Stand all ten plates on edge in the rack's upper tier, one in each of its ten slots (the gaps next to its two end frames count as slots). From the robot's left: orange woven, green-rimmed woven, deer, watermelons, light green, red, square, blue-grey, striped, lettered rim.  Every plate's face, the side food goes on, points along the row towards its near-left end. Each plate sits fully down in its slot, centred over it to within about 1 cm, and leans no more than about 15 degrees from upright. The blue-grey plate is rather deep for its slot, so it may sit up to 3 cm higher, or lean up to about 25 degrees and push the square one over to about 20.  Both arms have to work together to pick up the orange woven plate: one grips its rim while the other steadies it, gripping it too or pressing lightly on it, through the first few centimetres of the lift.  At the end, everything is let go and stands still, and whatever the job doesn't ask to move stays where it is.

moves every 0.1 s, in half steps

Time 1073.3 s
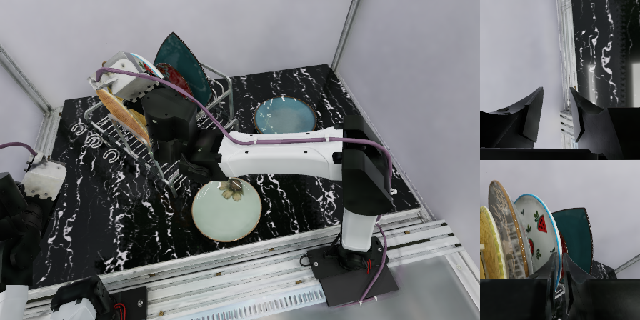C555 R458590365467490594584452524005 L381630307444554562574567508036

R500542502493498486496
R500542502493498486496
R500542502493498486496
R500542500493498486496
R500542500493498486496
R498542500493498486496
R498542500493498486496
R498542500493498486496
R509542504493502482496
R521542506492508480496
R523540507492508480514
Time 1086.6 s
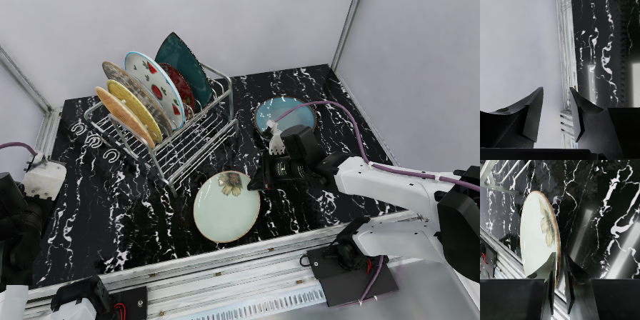C555 R505658340431565532571555543007 L381630307444554562574567508036

R493412503533502458494
R497408504535504460494
R511384498542506466494
R524362495547506469494
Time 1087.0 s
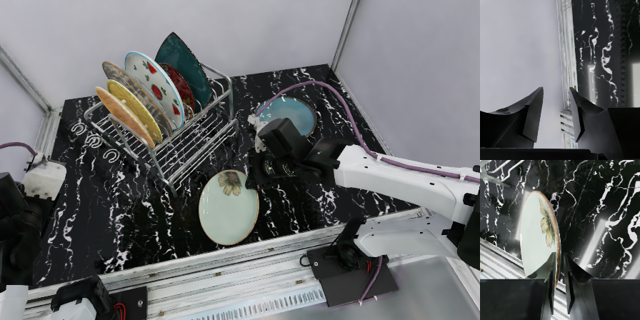C555 R504650336446575539580531551007 L381630307444554562574567508036

R541342488550506477494
R552326484550506486494
R544362495538508495494
R550366494537508499494
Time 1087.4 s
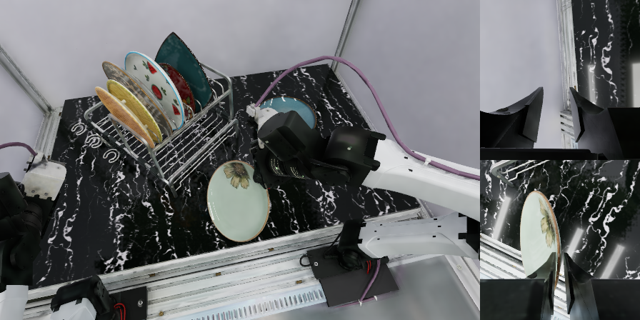C555 R509631332452572551581513557007 L381630307444554562574567508036

R557368489537508499494
R561348482541506498494
R545364491535506507494
R547354497536510512494
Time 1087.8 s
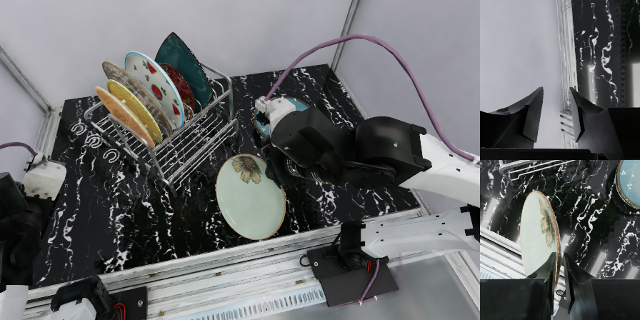C555 R514617326453567558579502562007 L381630307444554562574567508036

R545354509541514508494
R545334509548514504494
R528360514541512510494
R515362536545516511494
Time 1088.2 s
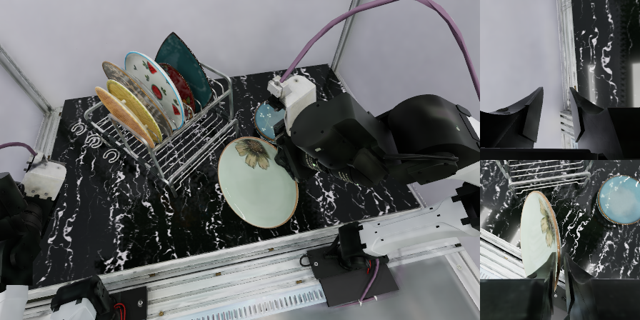C555 R517600323451557566576492564007 L381630307444554562574567508036

R510364553550518506494
R483350572559516502494
R458338583564512507494
R471372570551512510494
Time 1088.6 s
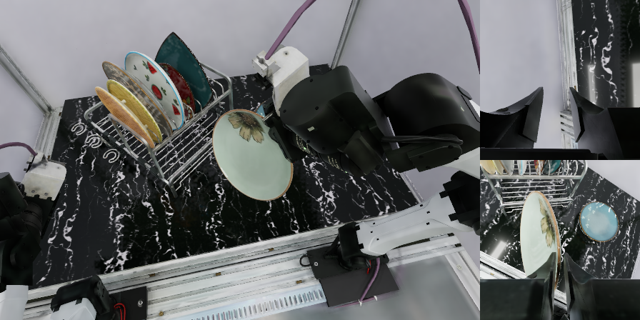C555 R512587330453546576575475561007 L381630307444554562574567508036

R462372578549510512494
R456362585548510514494
R467374571541510519494
R452368576538508522494
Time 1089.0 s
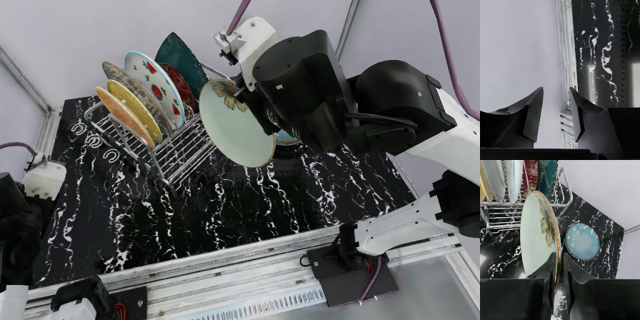C555 R504579339455535582574463556007 L381630307444554562574567508036

R444366576534506521494
R459376563528506522494
R466388554524506523494
R483408533518502522494
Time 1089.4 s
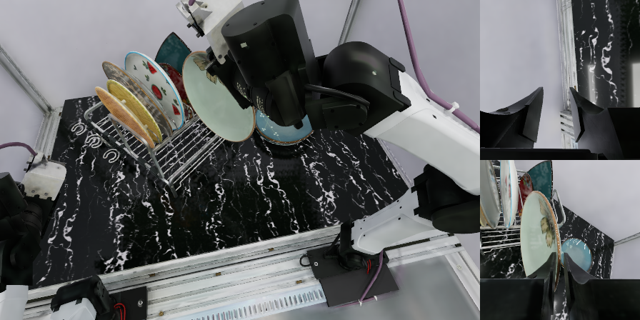C555 R495572348456529585574457552007 L381630307444554562574567508036

R492410529514502523494
R492410527513502525494
R496416528511504525494
R502422521512504523494
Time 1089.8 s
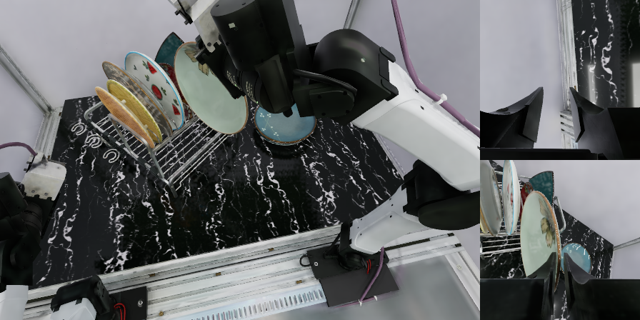C555 R492569351455528585573457553007 L381630307444554562574567508036

R502424519511504525494
R507426518512504523494
R506426520512504523494
R506424520512506523494
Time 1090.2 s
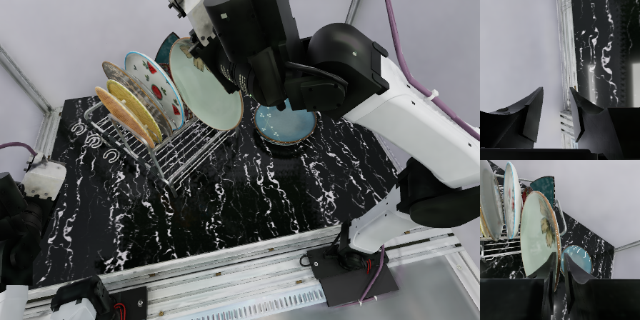C555 R490568352455528585574458553007 L381630307444554562574567508036

R509426516512506523494
R514430513512504523494
R518434510510504520494
R520434510512504521494
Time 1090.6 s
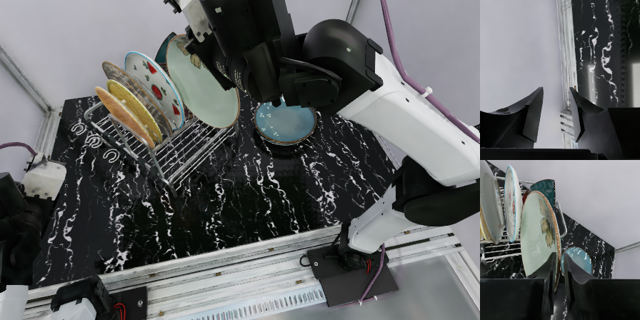C555 R489567353455528585574458553007 L381630307444554562574567508036

R521432508512506521494
R521432508512506521494
R521432508512506523494
R521432508512506523494
R521432508512506523494
R521432508512506523494
R521432508512506523494
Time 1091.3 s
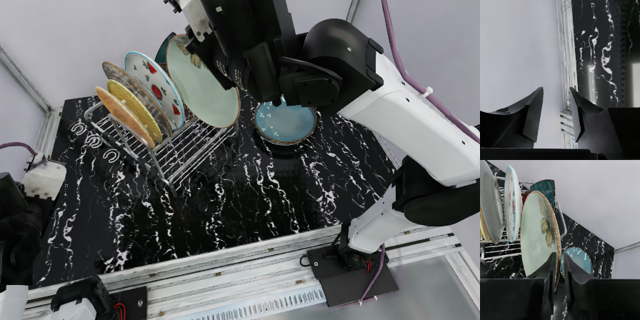C555 R489567353454527585574458553007 L381630307444554562574567508036

R521434508510506520494
R517442508510506520494
R513458505507504516494
R508476502504504509494
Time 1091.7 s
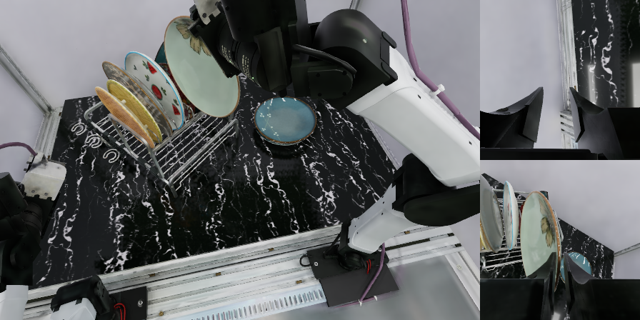C555 R490561354454522586577461551007 L381630307444554562574567508036

R510484502503502507494
R510484502503502507494
R510484502503502507494
R508484500503502507494
R508484500503502507494
R506484499503502507494
R506484499503502507494
R508484500503502507494
R508484500503502507494
R506484499503502507494
R491488513505502505494
R474492525507504506494
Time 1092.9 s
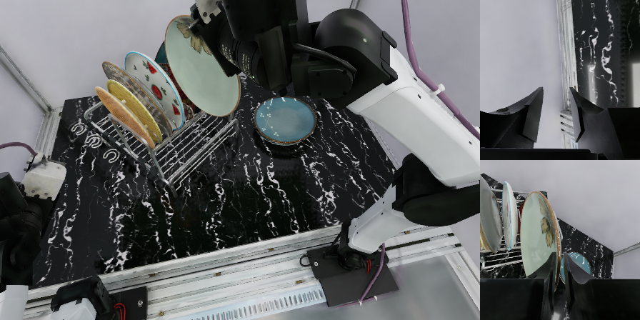C555 R490561355454521586577461550007 L381630307444554562574567508036

R452496543507504506494
R429506557507504504494
R428512551
R424516552
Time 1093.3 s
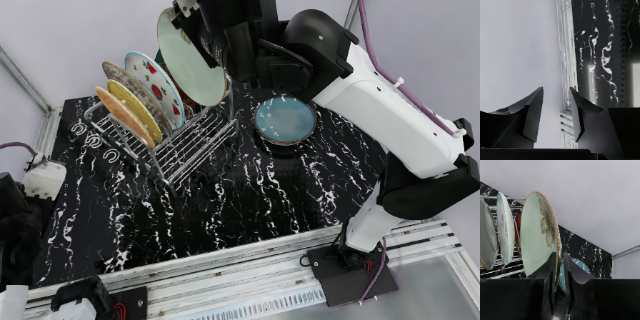C555 R483563362458520588578459547007 L381630307444554562574567508036

R426510550
R440496545505496507494
R437498546505496507494
R441504541503496505494
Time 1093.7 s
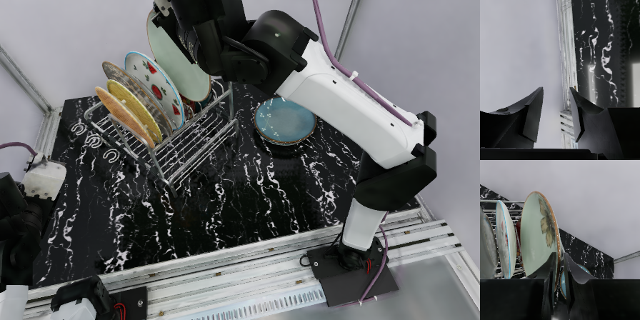C555 R475565369458519589578458546007 L381630307444554562574567508036

R441504541503494505494
R452506533503496505494
R460512527
R467510520
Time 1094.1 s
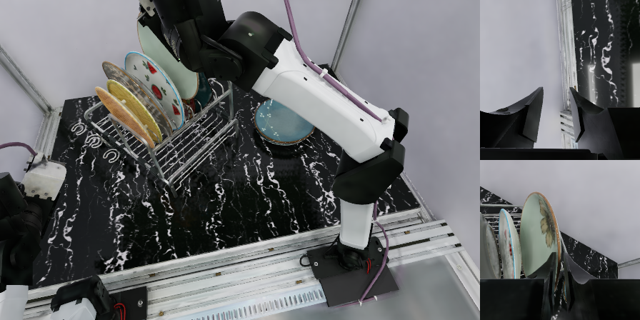C555 R468568374458519588578458547007 L381630307444554562574567508036

R472502519503496505494
R474500519503496507494
R476498518503498507494
R477500514503498507494
